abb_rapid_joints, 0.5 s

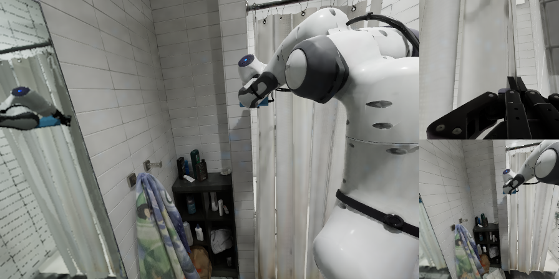R joints 6 4 -15 -98 -38 144 53, 729 -166 661, 62 -48 -62, 62 78 2, 1. Camera -165 320 757, 95 -19 -26, -23 -97 -11
MoveAbsJ [5.8,3.7,-15.1,-98.2,-37.9,144.4,52.6], vmax, fine, tool0;
g_MoveTo 1.0;

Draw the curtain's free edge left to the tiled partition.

MoveAbsJ [5.8,5.9,-14.7,-95.3,-38.3,142.9,53.2], vmax, fine, tool0;
g_MoveTo 0.0;
